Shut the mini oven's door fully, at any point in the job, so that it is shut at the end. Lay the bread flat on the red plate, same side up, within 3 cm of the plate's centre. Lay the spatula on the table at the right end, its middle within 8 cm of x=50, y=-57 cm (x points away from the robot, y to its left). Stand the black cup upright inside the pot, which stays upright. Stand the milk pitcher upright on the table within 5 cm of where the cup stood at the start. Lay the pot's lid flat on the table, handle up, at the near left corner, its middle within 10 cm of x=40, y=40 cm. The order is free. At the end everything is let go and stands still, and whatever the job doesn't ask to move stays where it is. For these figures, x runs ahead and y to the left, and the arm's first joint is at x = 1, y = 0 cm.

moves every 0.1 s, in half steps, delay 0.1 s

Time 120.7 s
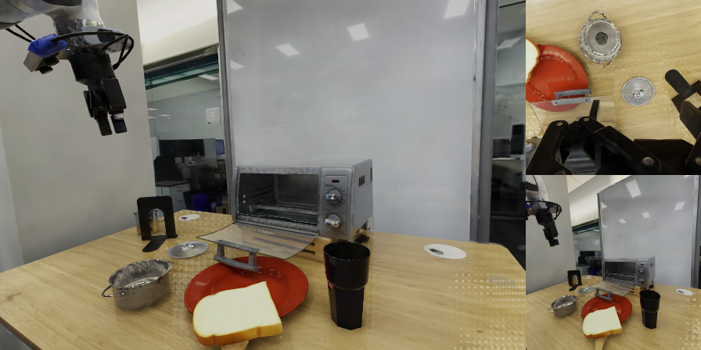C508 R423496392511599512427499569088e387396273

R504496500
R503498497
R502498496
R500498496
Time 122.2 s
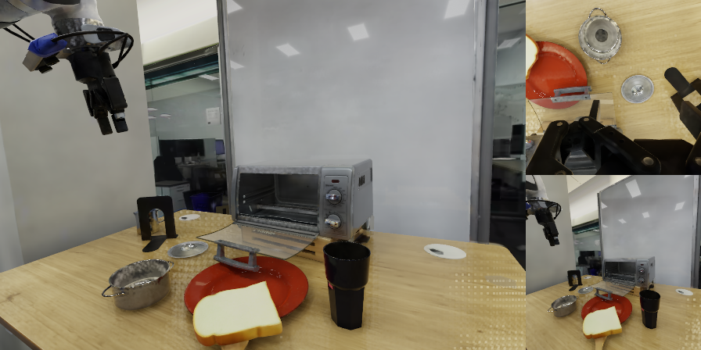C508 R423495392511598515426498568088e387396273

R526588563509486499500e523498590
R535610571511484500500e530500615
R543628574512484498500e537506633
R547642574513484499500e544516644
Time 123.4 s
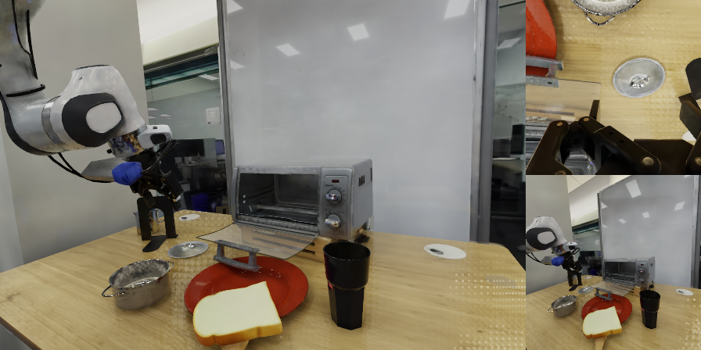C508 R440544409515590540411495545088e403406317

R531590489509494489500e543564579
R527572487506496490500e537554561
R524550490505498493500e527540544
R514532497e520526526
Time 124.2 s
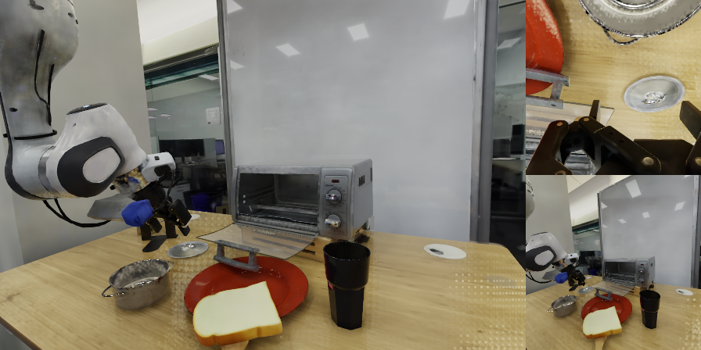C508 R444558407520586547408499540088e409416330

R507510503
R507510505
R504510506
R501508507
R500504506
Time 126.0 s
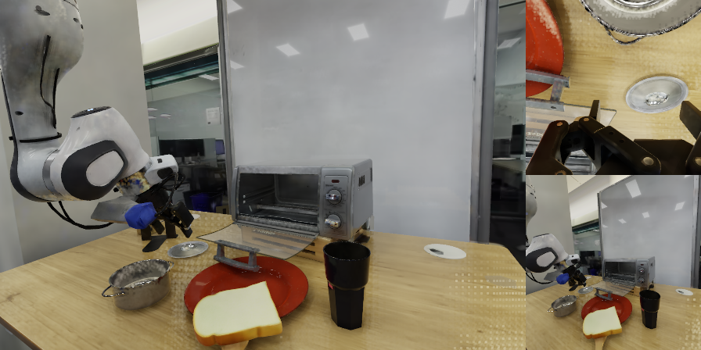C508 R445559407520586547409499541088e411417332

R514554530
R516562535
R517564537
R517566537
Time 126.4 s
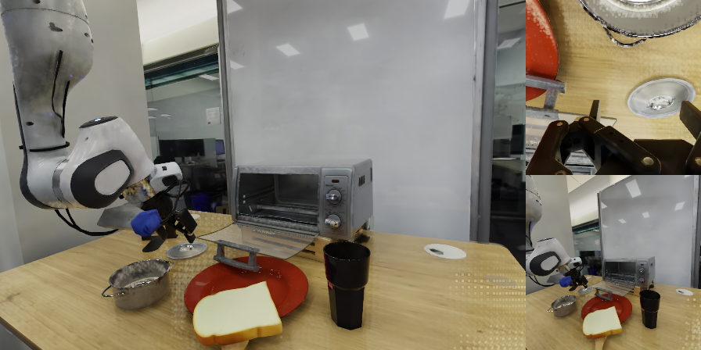C508 R446565410519587546409499541088e412422336

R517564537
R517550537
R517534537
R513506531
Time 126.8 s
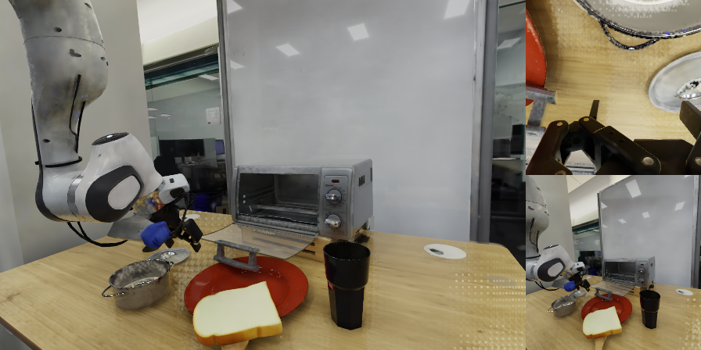C508 R448573415519587546409499541088e414428341

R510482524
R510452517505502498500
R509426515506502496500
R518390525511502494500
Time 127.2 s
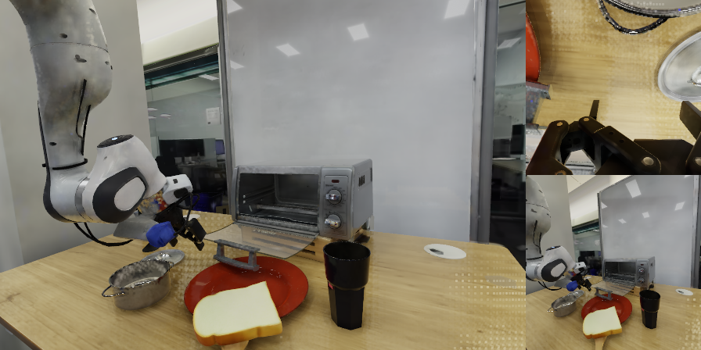C508 R449572417520586547409499541088e415429341

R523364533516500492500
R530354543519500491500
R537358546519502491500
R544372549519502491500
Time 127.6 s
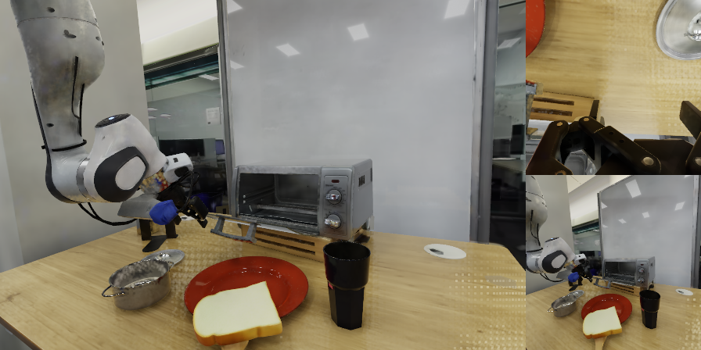C508 R453556424524580555409498542088e413422336

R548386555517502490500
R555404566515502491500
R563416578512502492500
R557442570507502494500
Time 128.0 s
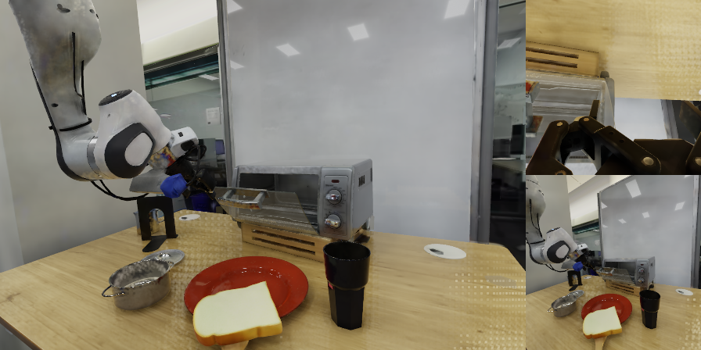C508 R459539432528573562410498543088e411417332

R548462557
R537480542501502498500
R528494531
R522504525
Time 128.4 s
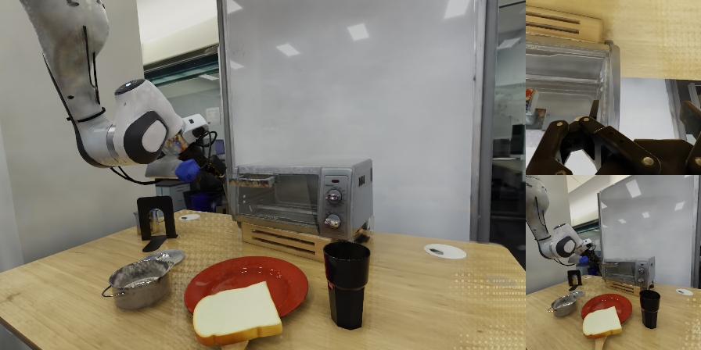C508 R466530441530570565410498544088e412418332

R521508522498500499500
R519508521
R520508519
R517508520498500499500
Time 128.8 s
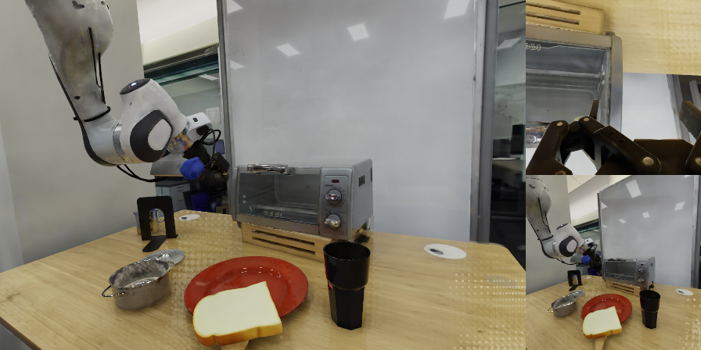C508 R468529444531569565410498544088e413419332

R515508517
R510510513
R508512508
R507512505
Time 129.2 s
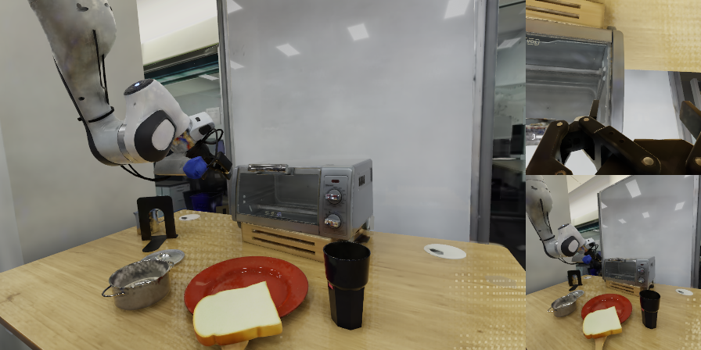C508 R469529445531568566410498544088e413419333

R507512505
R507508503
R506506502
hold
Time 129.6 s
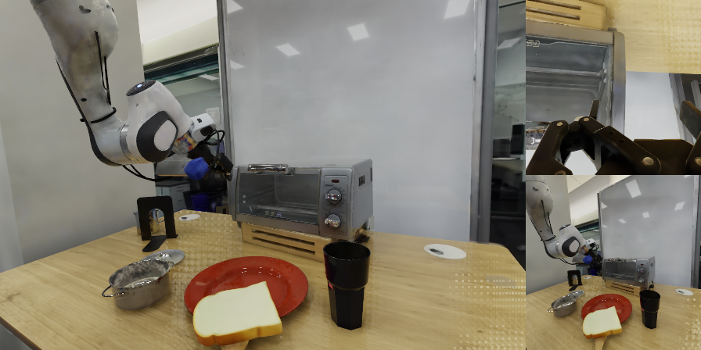C508 R469530446531569565410498544088e414420333

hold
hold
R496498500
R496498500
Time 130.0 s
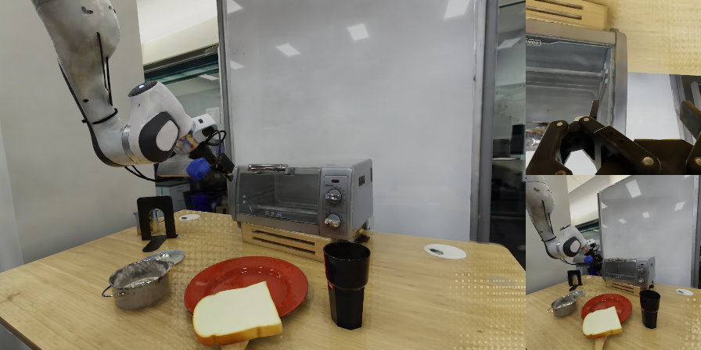C508 R470531446531570565410499544088e414420334

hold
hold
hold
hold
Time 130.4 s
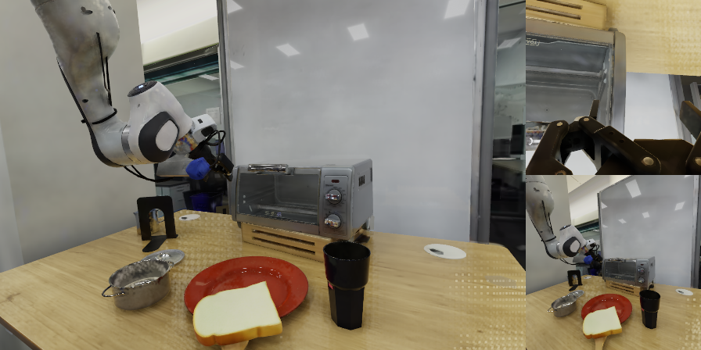C508 R469531446531570565410499544088e414420334

hold
R506502490498502499500e502498496
R525512467493500497500e508494490
R553526431483498495500e517488479
R584540383470496489500e528480464
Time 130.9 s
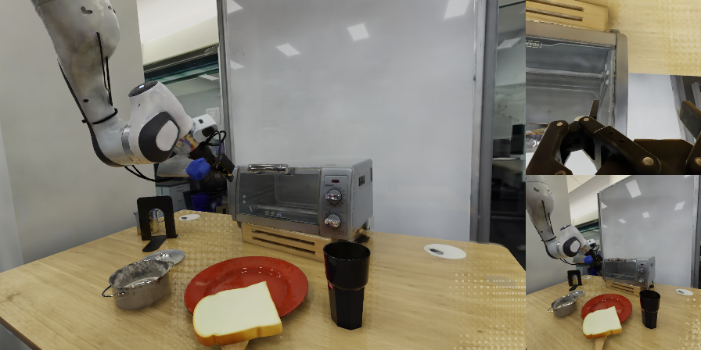C508 R471532445531570564410500544088e414420333

R607552334459492489500e538472446
R614558292450488490500e540464430
R602558258446484495500e537454416
R580558232442480499500e531450407
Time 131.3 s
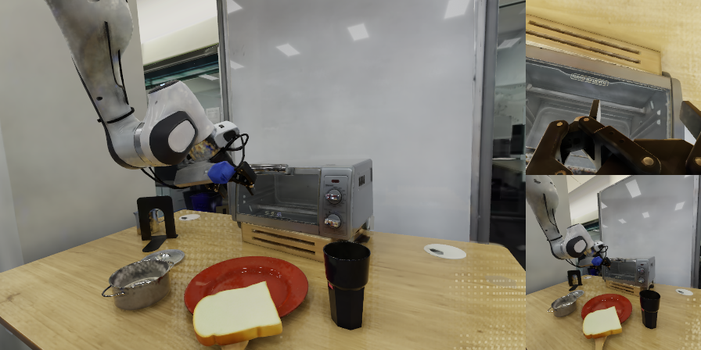C508 R489542422534581548410513542088e420419328

R553556214440476508500e523446399
R517532295460480507500e508456423
R501526292460478512500e501456420
R478528285463474517500e495456420
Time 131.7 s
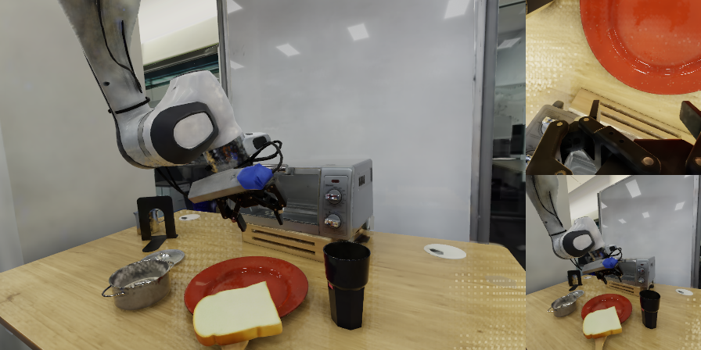C508 R502552384530592526407521531088e426414317

R462534256459470524500e492456412
R448530246462468528500e489456407
R432522263470470531500e483458411
R421512300477472529500e475460420
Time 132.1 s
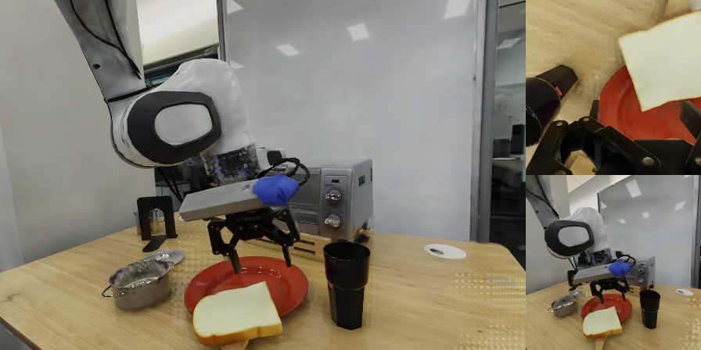C508 R500560348516598508402515516088e428410307

R419502342485474526500e471464434
R426496387491478522500e470470448
R440490431496482516500e472476464
R459486468499486508500e475482477
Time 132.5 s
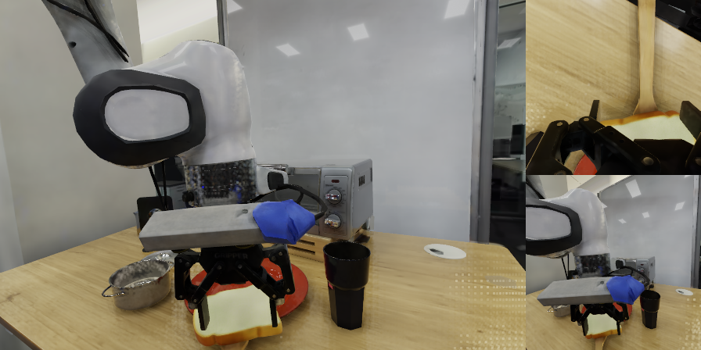C508 R491563321500600497400501506088e427407298

R474486494503488503500
R481486503504490502500
R486486503504492500500
R488488502503494499500
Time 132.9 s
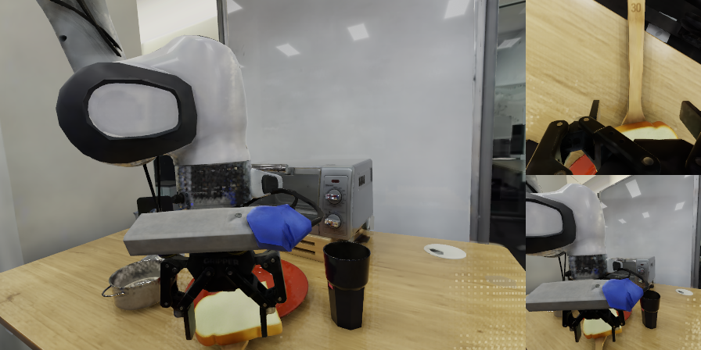C508 R489563320499600497400499504088e426406297

R489486500503494499500
R491488501
R496490500
R497494501
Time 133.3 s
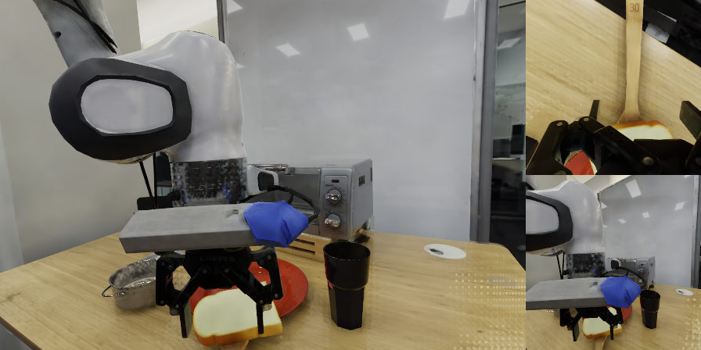C508 R487562320499600498400499502088e425405296

hold
hold
R501504503
R501504503
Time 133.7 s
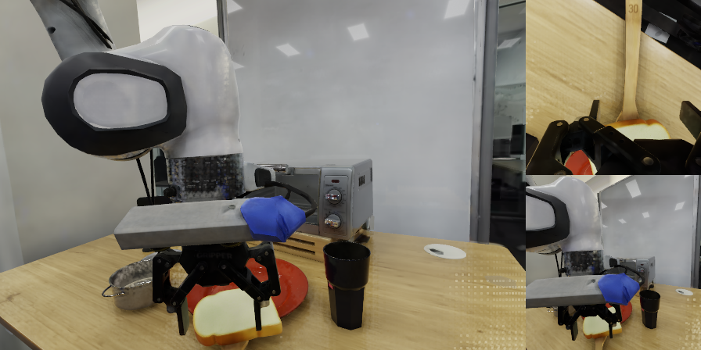C508 R487561320499600498400500501088e423404295

R502504501
R502504501
R501504503
R501504503
R501504503
R504524502500500500462
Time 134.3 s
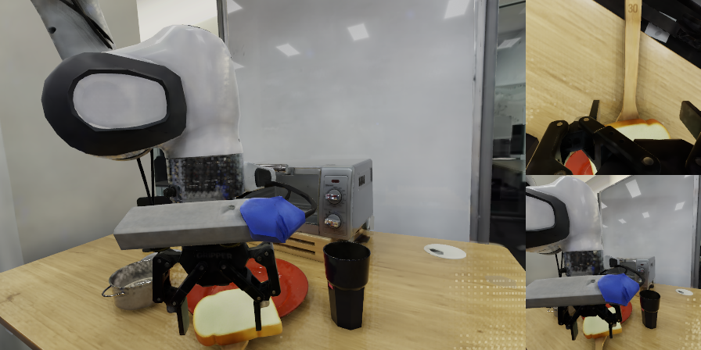C508 R487561320499600498400499501088e424405296

R504542502500502500462
R506558502502502501465
R506566502500502500475
R510566502500502500484
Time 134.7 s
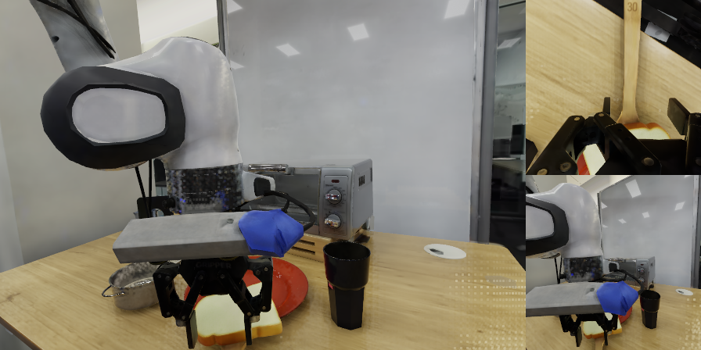C508 R486565319499600499400499502061e427406297

R514560504500502500493
R516546504
R516540504
R516534504
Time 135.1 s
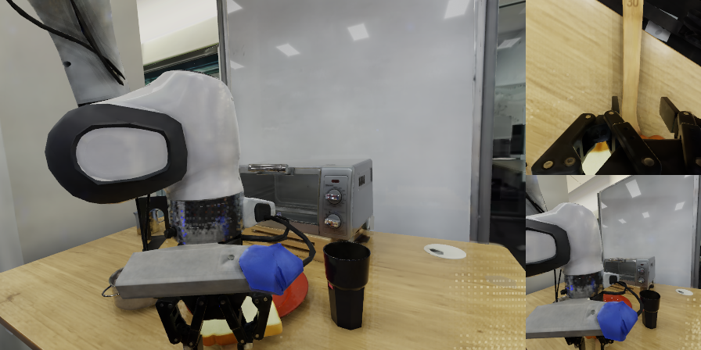C508 R486572319499600499400499502050e433411299

R514530504
R512524503
R512524503
R513524501
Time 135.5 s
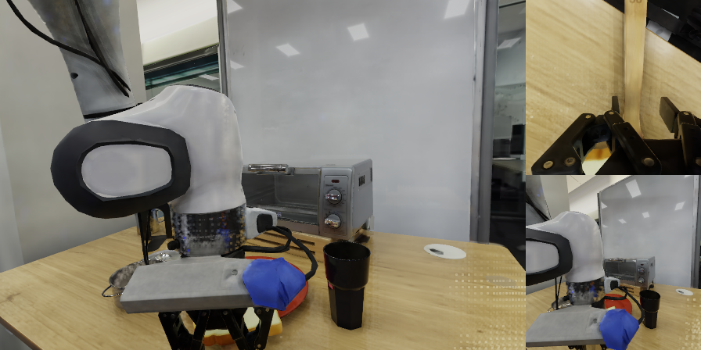C508 R486576320499600499400499502050e436413300

R513526501
R513528501
R513524501
R513518501
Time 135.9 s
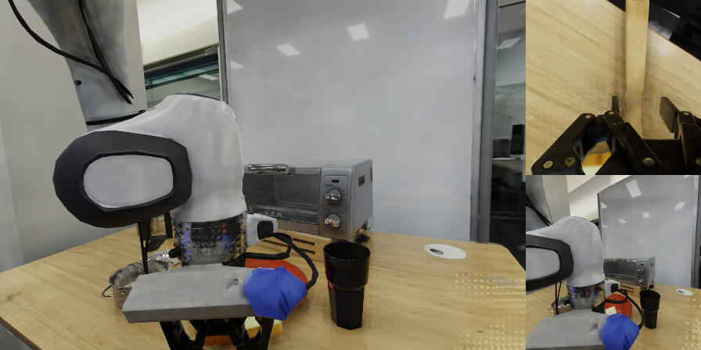C508 R486578320499600499400499502050e438415301

R513514501
R511510500
R509508499
R506506500
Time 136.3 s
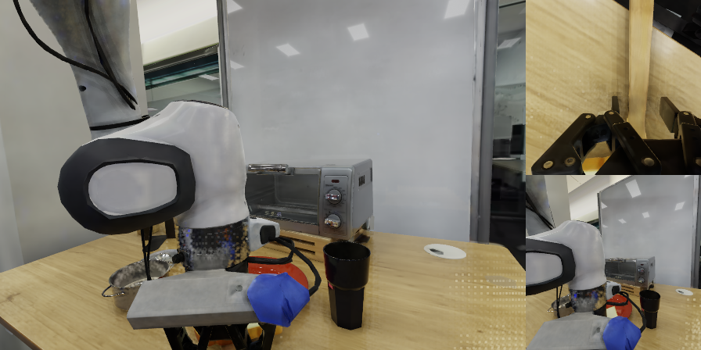C508 R487579320499600499400499502050e439416301

R502502501
hold
hold
hold
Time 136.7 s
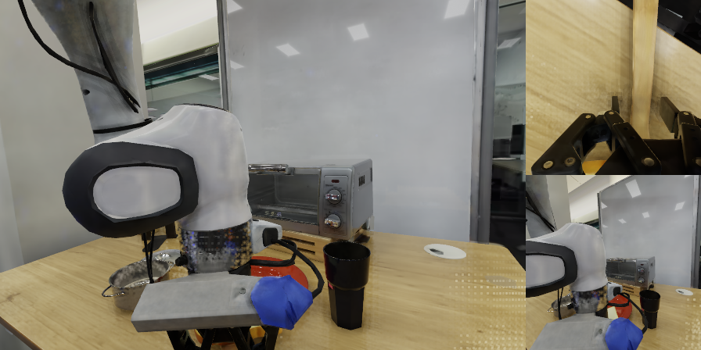C508 R488580320499600499400499502050e440417302

hold
R499498497500500500460
R499498497500498500460
R499498497500498500460
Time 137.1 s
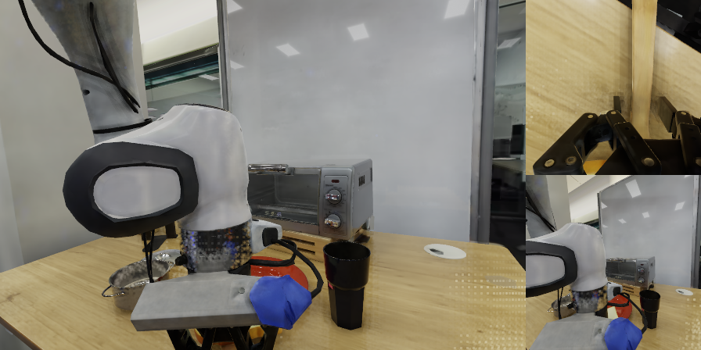C508 R488580320499600499400499503037e440417302

R498498499500498500463
R498498499500498500472
R499498497500500500479
R499498497500500500479
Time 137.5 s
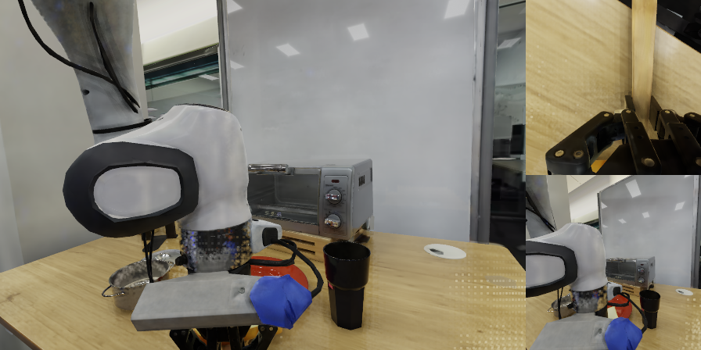C508 R488580320499600499400499503021e439417302

R499498497500500500479
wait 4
R500470504487500501490
R502440510474500500490
R511434541467500501490
R519436578470500500490
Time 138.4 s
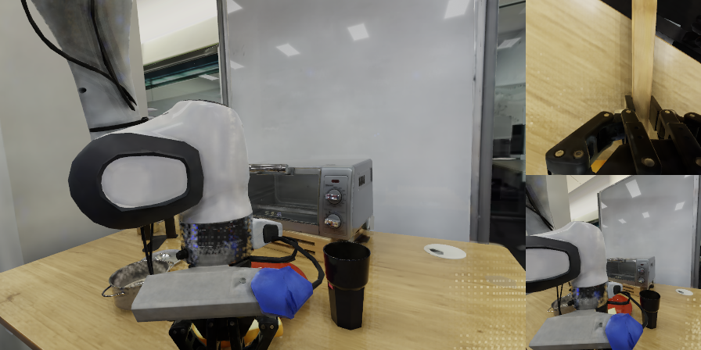C508 R488578318499600491400499502021e436415305

R517454572478500500490
R524474571480500500490
R529486564478502501490
R527494548482502501490
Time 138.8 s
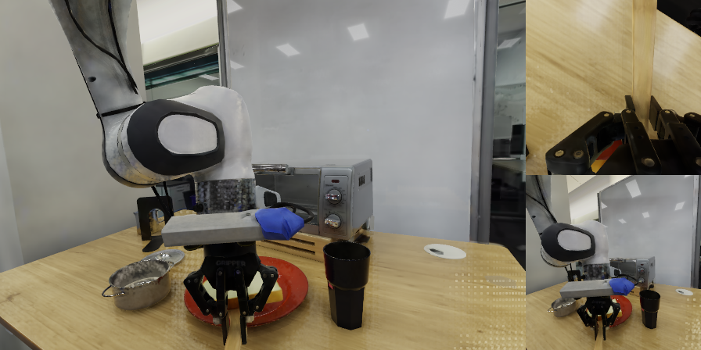C508 R490570330500598481400500502021e428413313

R527500555478502501490
R521506559471500503490
R516506559464500502490
R516504561462500502490
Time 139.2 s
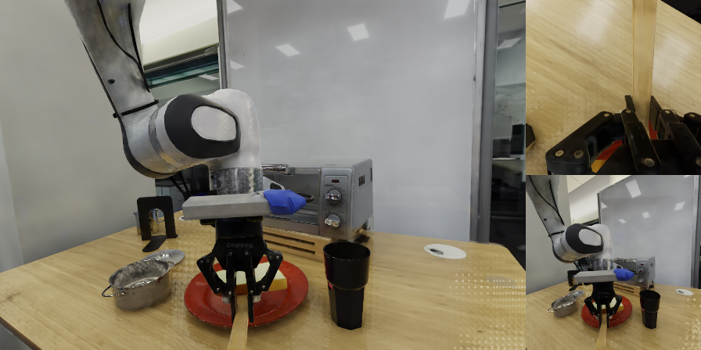C508 R492568337499596471400500503021e427415318

R515498547465500501490
R514492534468500499490
R515486521470500500490
R513482516471500501490
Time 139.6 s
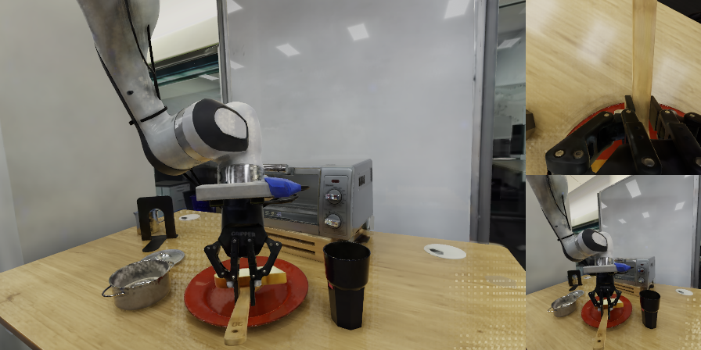C508 R493566344499589455400500502021e426420326

R510478517471500501490
R507478518471500501490
R504478521471500501490
R503480523471500501490
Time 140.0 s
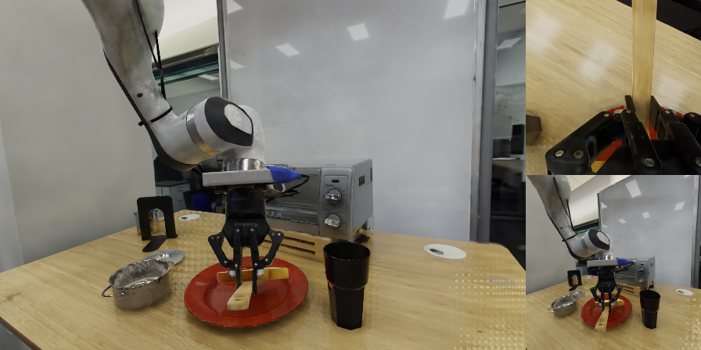C508 R493563344499584445400500503021e425422329

R502480520472500499490
R504480517472500499490
R502488494478500500490
R501496477487500501490
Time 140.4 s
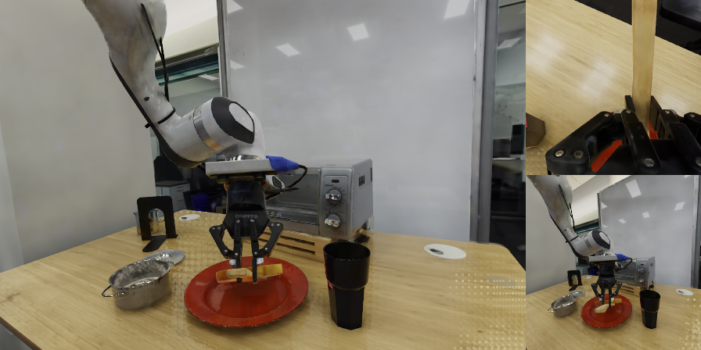C508 R494559345499577436400501502021e425425332

R500502459490500502490
R496502448495500502490
R490504446
R488502447
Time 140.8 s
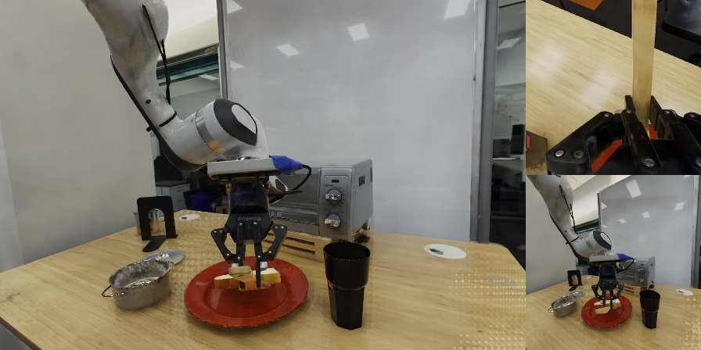C508 R495558339499573432400502503021e425425333

R485500453
R485494459
R483492467
R484492482
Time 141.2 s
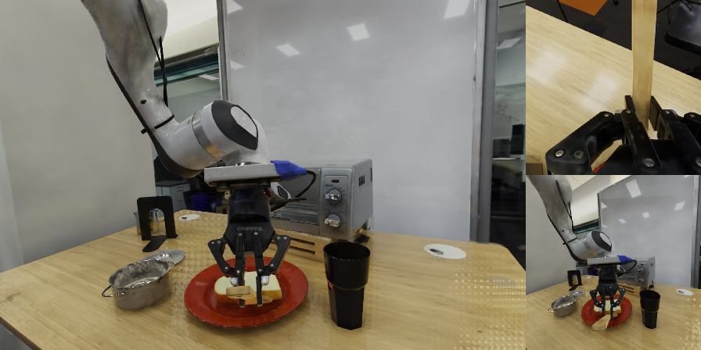C508 R496559330499572431400502503021e425424331

R484494487
R487494490
R488496488
R488496488
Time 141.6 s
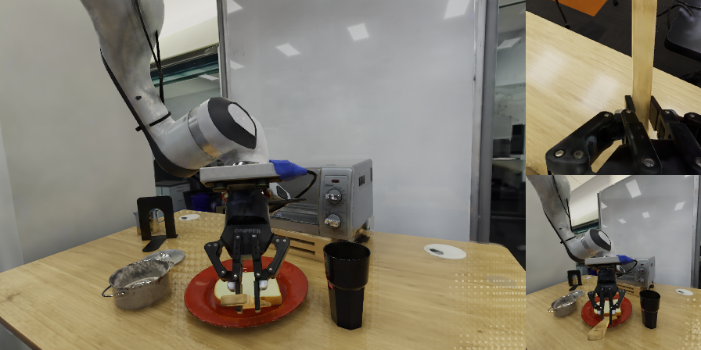C508 R495559327499572431400502503021e425422329

R488496486
R489496489
R490496494
R491496501
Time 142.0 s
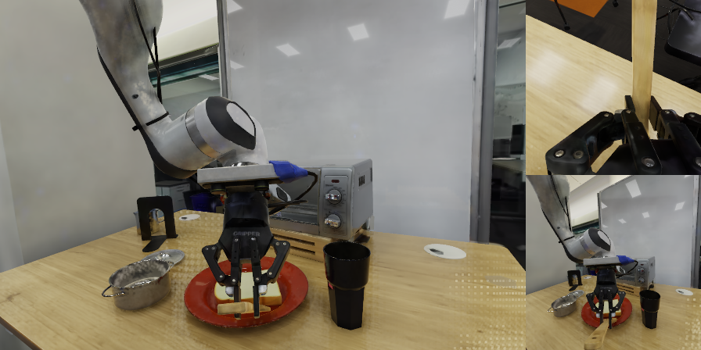C508 R495559324499572431400502503021e425421328

R491496505
R491496507
R491496507
R491496507
R492496508
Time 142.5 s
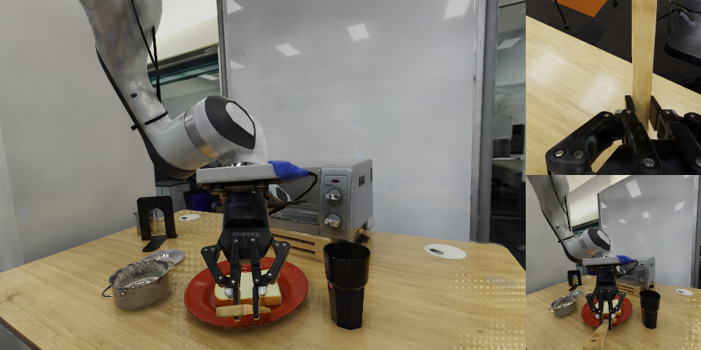C508 R495559324499573431400502503021e425421328

R493496506
R493498506
R494500504
R497502503
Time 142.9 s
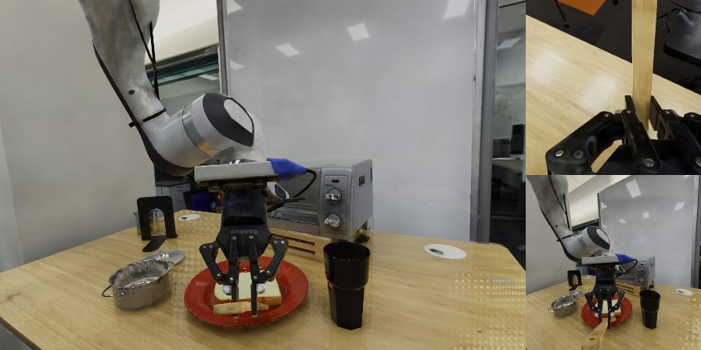C508 R494558324499574432400501503021e424420327

R499504502
R499502502
hold
hold
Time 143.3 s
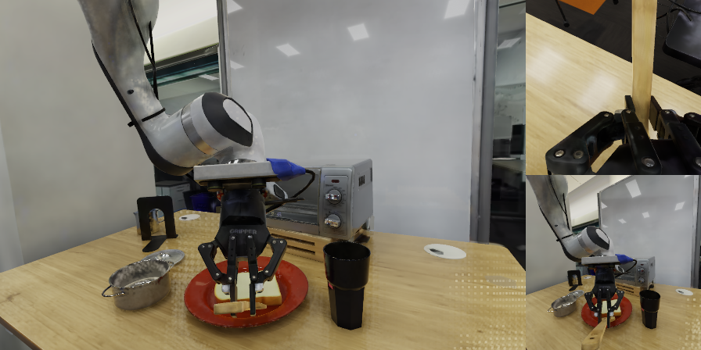C508 R494558324499574432400501502021e424419327

R502454501
R506406500
R520364498504504500490
R536336496507504499490
R571344491516506498490
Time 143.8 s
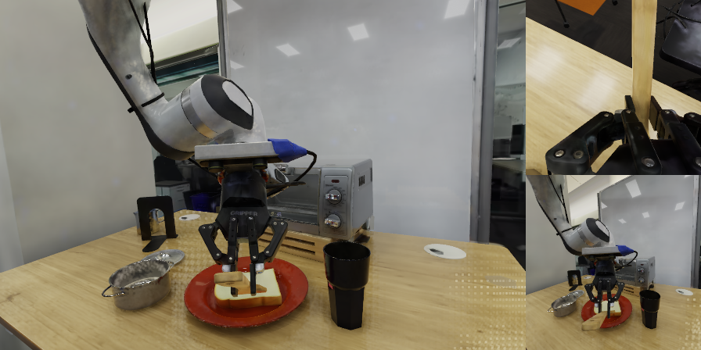C508 R496545325498575434400500503021e422414321

R597364486520506498490
R609412483522508499490
R607452484522510499490
R602482489522510500490
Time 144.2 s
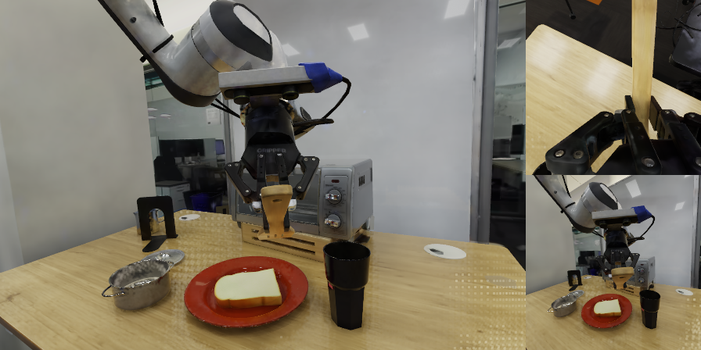C508 R508528324499582443400502505021e420408312

R579500498515508500490
R585514503515506500490
R593526506515506500490
R606532506518506499490
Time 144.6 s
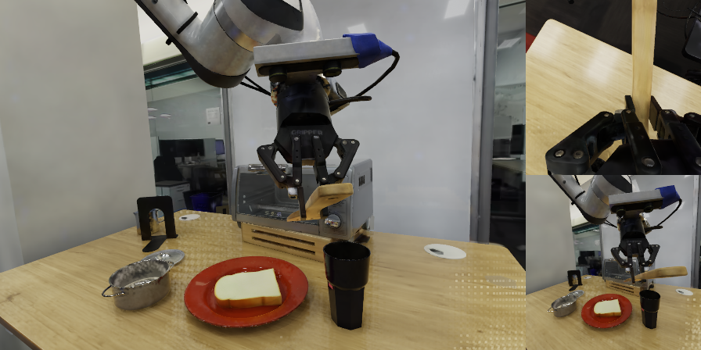C508 R519526322497588452400501509021e424409310

R590530503513506499490
R592536502513506499490
R595540505516506498490
R603546508518506499490
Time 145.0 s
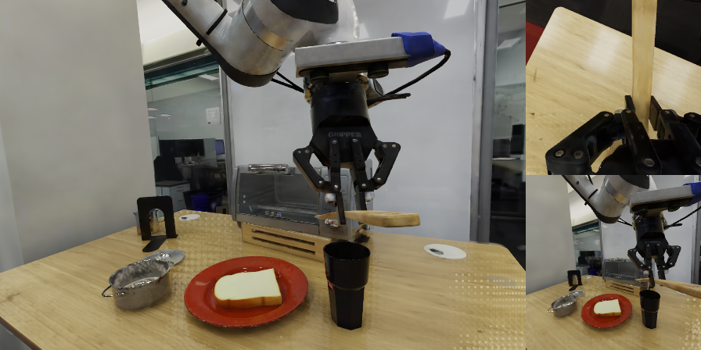C508 R530528321496592461401501512021e430414311

R606556506518506499490
R606564506518506499490
R599568507518504499490
R594576509515504500490
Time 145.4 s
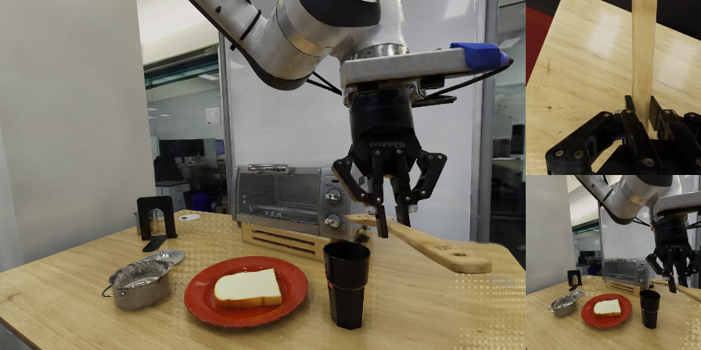C508 R543533321497595470401501515021e438420312

R589584509515504500490
R580580510513504499490
R574588509513502499490
R570596510513502499490
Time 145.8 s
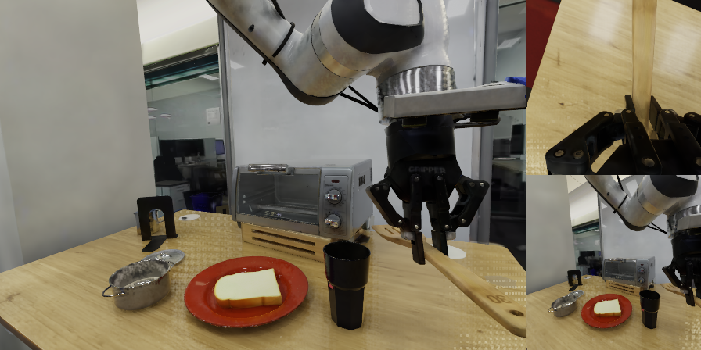C508 R553542320497597478402501518021e447428311

R558586511511502500490
R554594510509502499490
R550600510509502499490
R541588511506500500490
